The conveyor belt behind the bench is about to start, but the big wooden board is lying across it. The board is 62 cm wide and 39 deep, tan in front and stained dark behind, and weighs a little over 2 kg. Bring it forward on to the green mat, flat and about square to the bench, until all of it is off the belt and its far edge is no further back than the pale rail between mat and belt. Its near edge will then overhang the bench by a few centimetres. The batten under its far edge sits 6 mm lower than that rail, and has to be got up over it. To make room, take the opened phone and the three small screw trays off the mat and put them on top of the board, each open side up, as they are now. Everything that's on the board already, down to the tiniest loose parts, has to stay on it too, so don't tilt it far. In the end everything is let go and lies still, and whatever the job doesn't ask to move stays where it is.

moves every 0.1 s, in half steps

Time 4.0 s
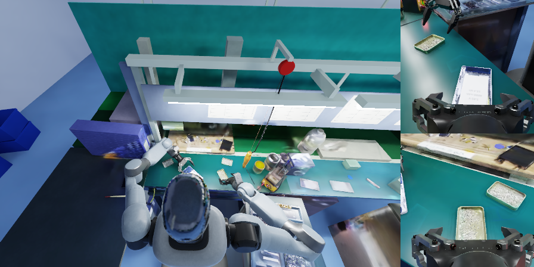C549 R550790391472569566592500539103e623717270 L485790400563563455442500419104e405711357

hold
hold
hold
hold
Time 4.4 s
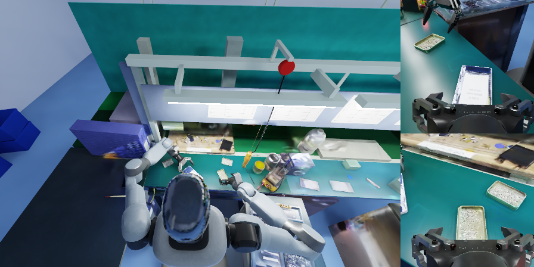C549 R550790391472570566592500539103e623717271 L485790401563563455442500419104e406710357

hold
hold
hold
hold
R497510506 L505506493500504500500
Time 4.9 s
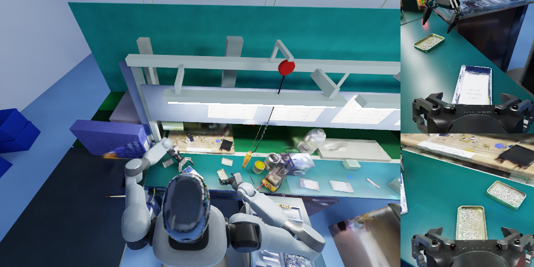C549 R550790392472569566592500539103e623717271 L485791400563563455441500419104e406711357

R495518515 L511512487500506500500
R490526517 L516520480498508500500
R490526519e494516525 L514526478498510500500
R490528519e497510528 L512528483500510500500
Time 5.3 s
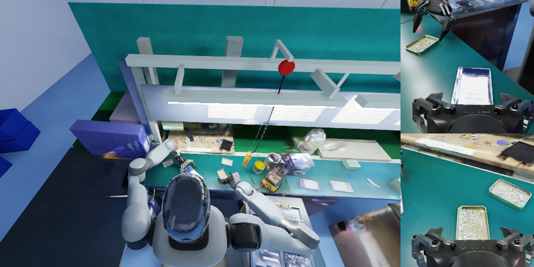C549 R548795395472570566592500539103e621722274 L488794397560562451436501423104e410711358

R494526521 L505526489500506502500
R492522519 L501522494
R489520515 L499522494
R495512509500500500460e499502514 L498514496500500500460
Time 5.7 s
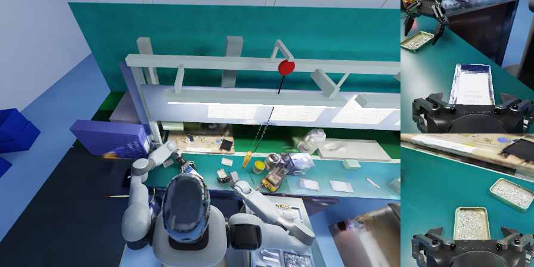C549 R547799399472569567592500538099e619725277 L489798396559563450435500424099e413713359

R496506500498500500460e503494510 L498506498500500500460e504492504
R500500500500500500460 L498502498500500502460e503490506
R500502498500500500460 L498502500500502502460
R502504496500500500460 L500502500500500500460
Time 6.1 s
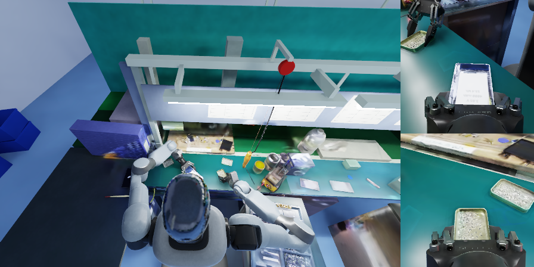C549 R546798399472569567592500538061e620724278 L489799396559563449435500424079e413712359

R502504496498500500460 L498502500500500500460
R502504496498500498460
R502504498498500498460
R500488500 L500484498
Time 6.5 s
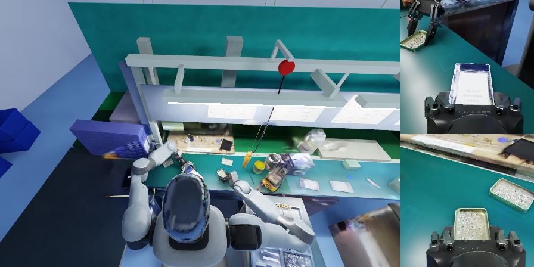C549 R547798399473570566592500538061e620724279 L489798396559563449435500424079e413711359

R500472500 L500468498
R499444506 L502442502
R495420515e520458514 L504428502
R495428515e520456518 L506436501
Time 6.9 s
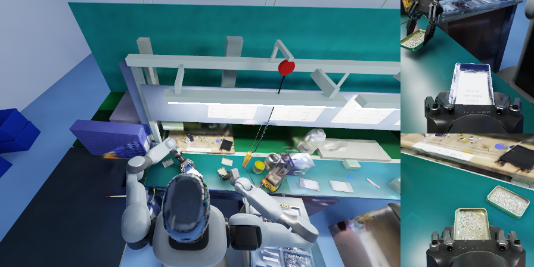C549 R548789399473571566593500538061e622719280 L488789396559564450435500424079e408706359

R495450511 L508452501e491462507
R492476505 L506476499e499474506
R494484505 L500492502
R496490504
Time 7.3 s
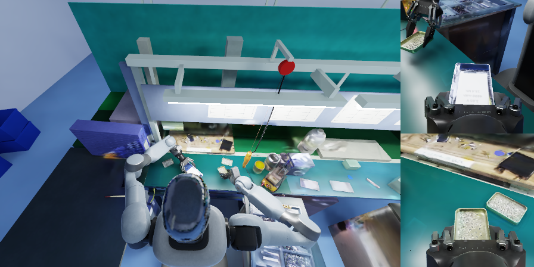C549 R547786400473571566592500538061e623717281 L489785396559563449435500424079e407702360

R496490504 L504496500
R496490504 L504496500
R496490504
R498492504
R498496502
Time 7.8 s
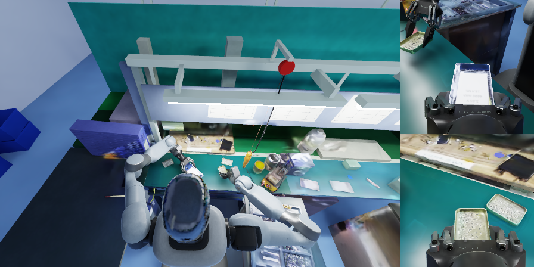C549 R547785400473570566592500538061e623717281 L489784395559563449435500424079e406702360

hold
hold
R495498507 L494500517500486500490
R491498511 L490500535500472500490
R486502518500504502490 L480500544498466500490
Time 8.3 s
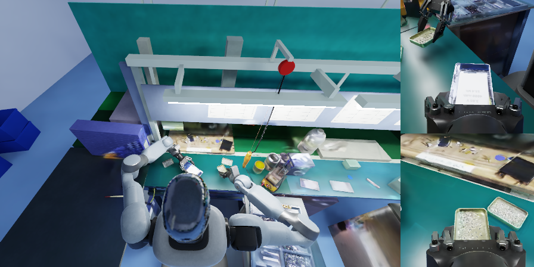C549 R546784402473569567593500538061e623718283 L487784401565563458445500416079e402701358

R484504522e491512531 L486500544498464500490
R475504527500506500490e488516543 L487500546500464500490
R476500537500508498490 L484498544500464500490
R464502538498508500490 L487498546500464500490
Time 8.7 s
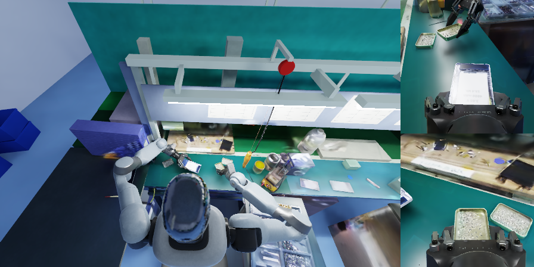C549 R541784408477570568594500533061e619723290 L484785411574563477470500405079e393700354

R466502542500508500490 L484498544500464500490
R464504542500508500490e474520557 L486498544500464498490
R464504542498508500490e476510563 L484498542498464498490
R466500546500508500490 L484500542498464500490
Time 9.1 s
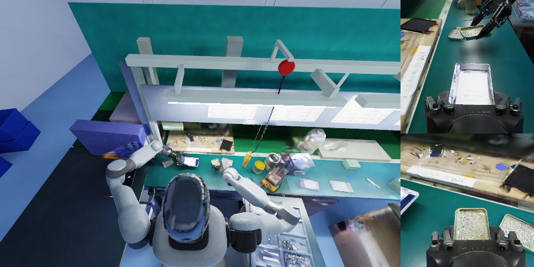C549 R534783417481569569596500527061e613729301 L480785421577563498497500400079e386700348

R464502544500508500490 L484498544500464500490
R464506540498508500490e467514556 L484498540500464498490
R464502542500508500490e470502559 L482500540500464498490
R468500545502508498490 L482500540500464500490
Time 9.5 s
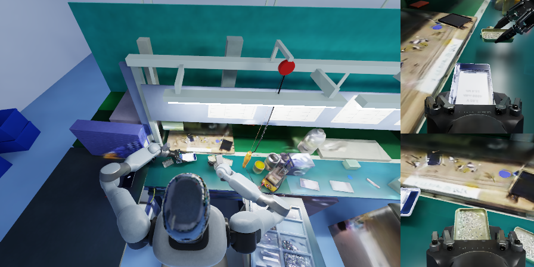C549 R527783425485569571598500521061e606733312 L475785432575563520525500403079e380700343

R464504542500508500490 L482498540500464500490
R464504542498508500490e463502556 L484496538500464498490
R466504542498508500490e466490560 L482498538500464498490e486522477
R469500547500508498490 L480500540500466500490e488526479
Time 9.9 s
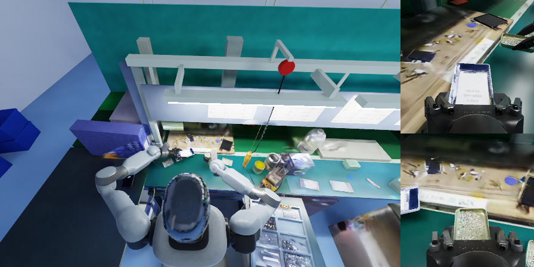C549 R520783434489569571599500515061e598734322 L470785441567563539550501414079e376702339

R466504544500508500490 L480498540500464498490
R464504542500508500490 L478498540500464498490
R468504543498508498490e461482556 L476498537498464500490
R466502544498508500490e462472560 L476498539500464500490
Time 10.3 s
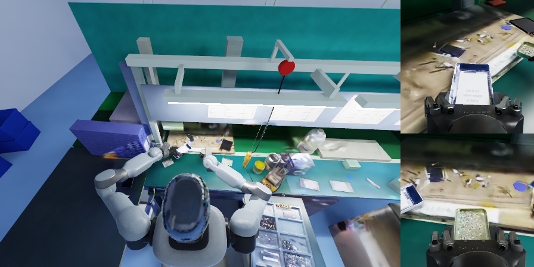C549 R513783441492570571599501510061e589735331 L464785449555563554570500428079e376705337

R471498549502510498490 L476496539500464500490
R466504544500510498490 L476502537500464500490
R464506542500508498490e450486543 L478498538500466498490
R470502545500508500490e452478545 L476500539500466498490
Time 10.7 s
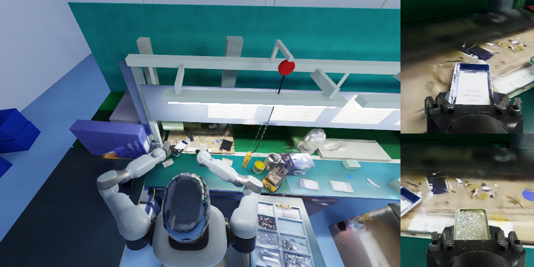C549 R506782451497569572600501503061e578732341 L457785458537563568588500453079e378710338

R472502545500508498490 L472498541500464500490e523534508
R470502543500510498490 L472498541500462500490e529534511
R466504542500510500490 L474500541500464500490
R472506541500508500490e447478534 L474500545502464500490
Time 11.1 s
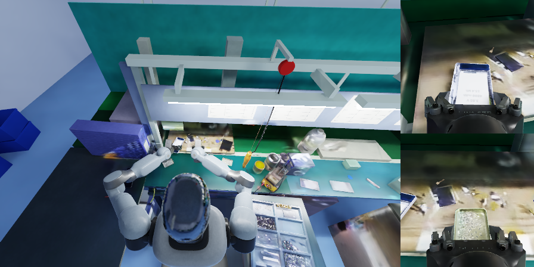C549 R499782460501569572600501497061e567730347 L451785467517563575598500478079e384715341

R478508538500508498490e451474533 L473498547502462500490
R485516530500506498490 L475500553500474500490
R487526515 L476500561500488498490
R499522506 L474498545500494500490
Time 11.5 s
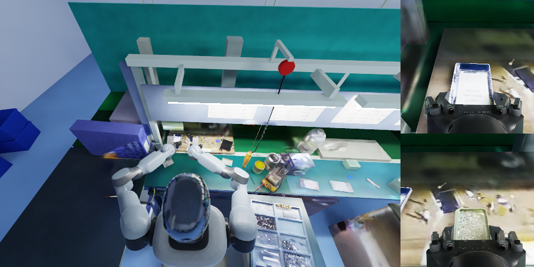C549 R496784465504569572600501494061e561727351 L447785477506563577600500493079e392718346

R500516502 L480498540
R498514500e499488508 L494502539
R498516498e501486508 L490500539
R502510502 L485504532
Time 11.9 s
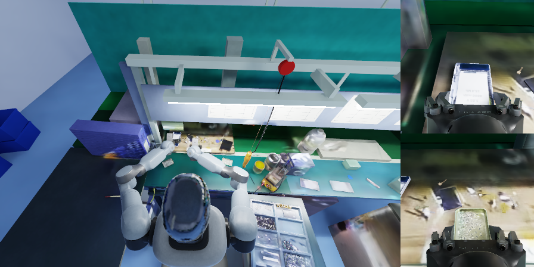C549 R495787465504569572600501494061e560725352 L446785484505563577600499493079e396717349

R504508502 L491504527
R502506500 L496502519
R502508500 L495506511
R502508500 L497510506
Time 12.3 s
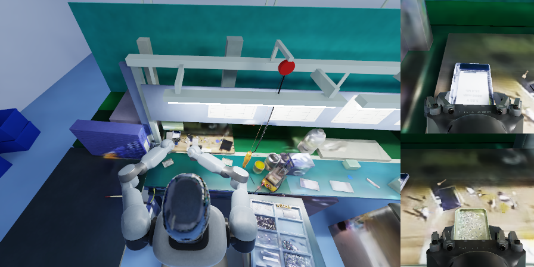C549 R495787465504569572600501494061e560725352 L445786487505563577600500494079e399717351

R502510500 L499512506
R500510500e499490506 L501512506
R500510498e499490506 L498514504
R502504500 L500512502
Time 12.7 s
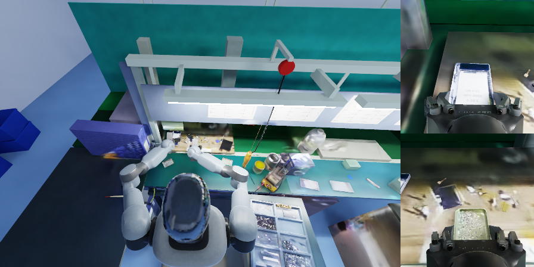C549 R495788465504569572600501494062e560724353 L445788488505563577600500494079e400717352

R504506500 L498508502
R502504500 L500504502
R502504500
R502504500
